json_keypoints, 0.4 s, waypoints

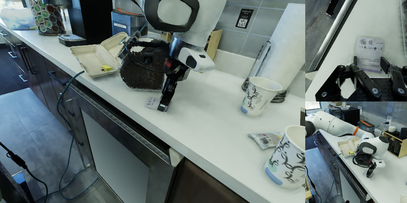R 555 -445 9, -10 18 -98, 86 50 0, 59. Camera 204 -677 303, 65 51 -57, 66 -75 8
{"arm": {"points": [567.2, -466.3, 126.8, 520.5, -464.8, 9.4, 588.8, -424.9, 9.4]}}

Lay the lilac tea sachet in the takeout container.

{"arm": {"points": [555.2, -472.6, 157.7, 513.4, -467.1, 40.6, 569.9, -434.2, 40.3]}}
